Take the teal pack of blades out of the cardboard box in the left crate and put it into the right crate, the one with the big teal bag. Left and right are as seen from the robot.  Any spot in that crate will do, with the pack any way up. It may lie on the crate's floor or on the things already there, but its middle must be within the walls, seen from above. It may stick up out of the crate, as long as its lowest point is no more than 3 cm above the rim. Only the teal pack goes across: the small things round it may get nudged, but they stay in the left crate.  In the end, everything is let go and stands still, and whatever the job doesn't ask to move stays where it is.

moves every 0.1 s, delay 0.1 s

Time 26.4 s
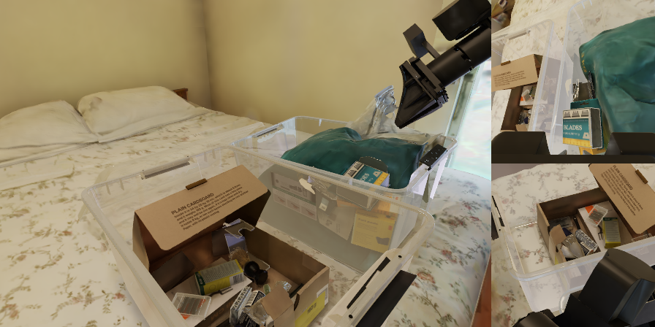C525 R578547389430567524564544563018

R504503500
R503503500
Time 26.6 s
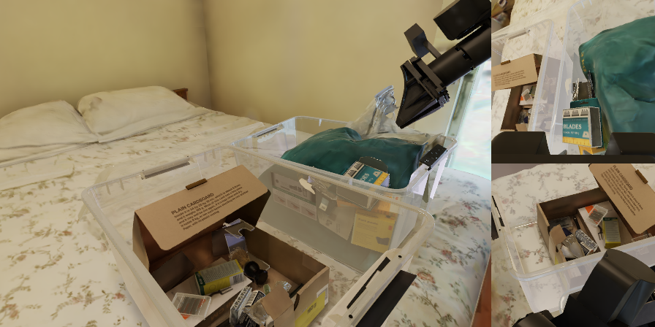C525 R579547389430567524564544563018

R502504501
R501505501
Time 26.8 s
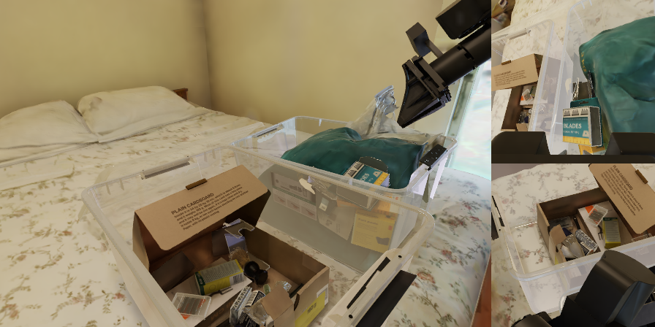C525 R579547388430567524564544563018

R500504502
R500502502
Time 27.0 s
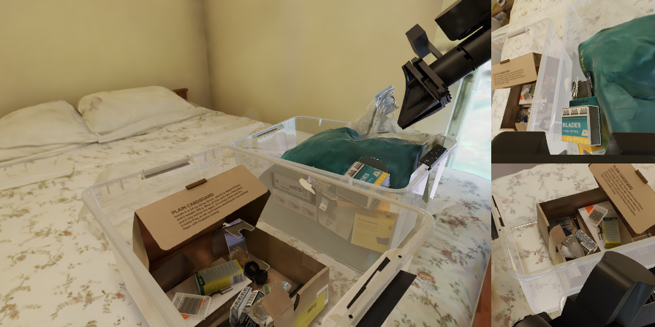C525 R580548388431568524564544563018

hold
hold
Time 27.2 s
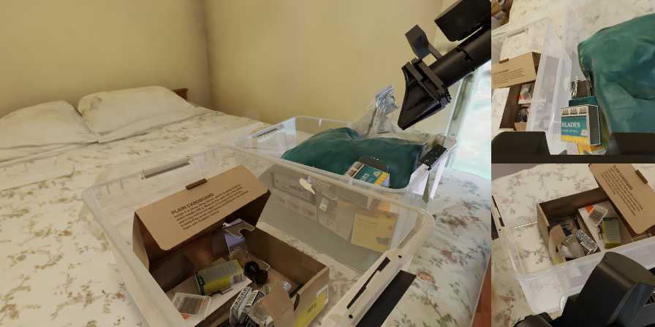C525 R580548388431568524564544563018

hold
hold
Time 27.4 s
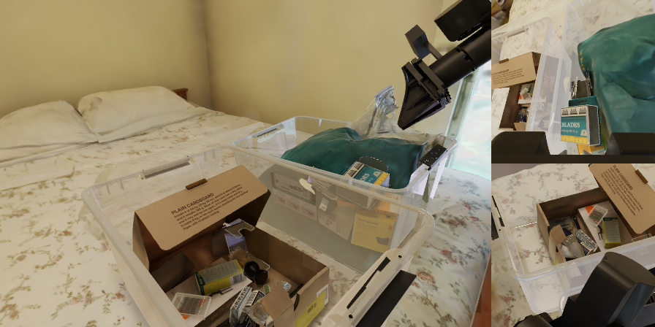C525 R580548388431568524564543563018

hold
hold
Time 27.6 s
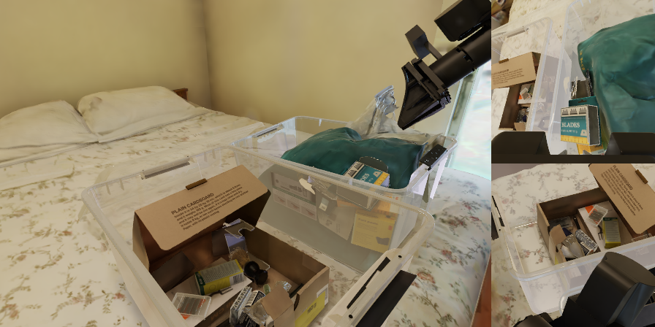C525 R580548389431568524564543563018

hold
hold
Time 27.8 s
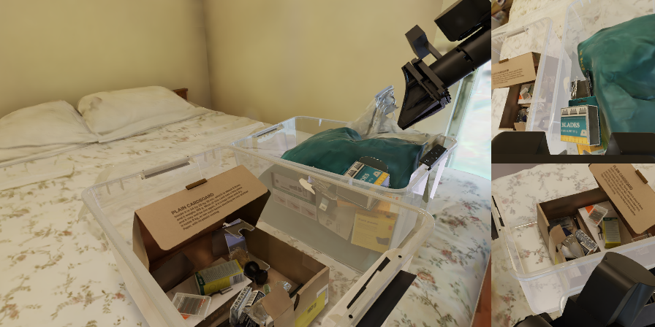C525 R580548389431568524564543563018

hold
hold
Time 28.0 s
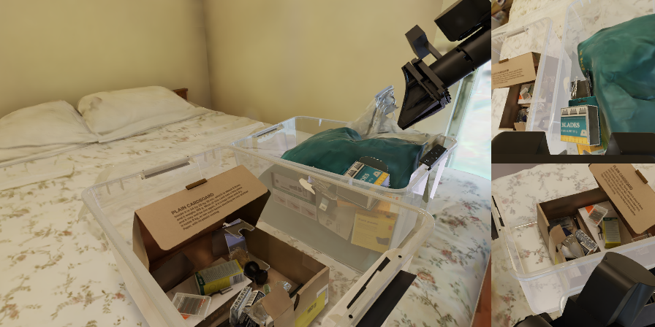C525 R580548389431568524564543563018

hold
hold
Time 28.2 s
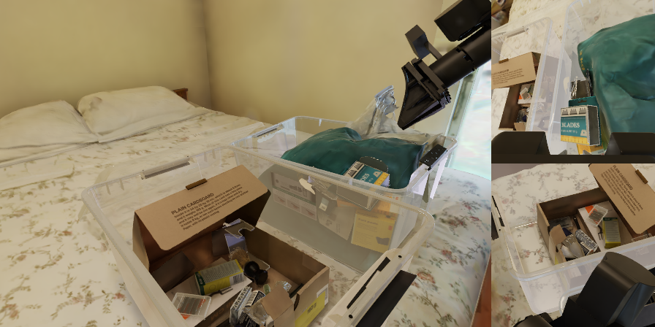C525 R580548389431568524564543563018

done
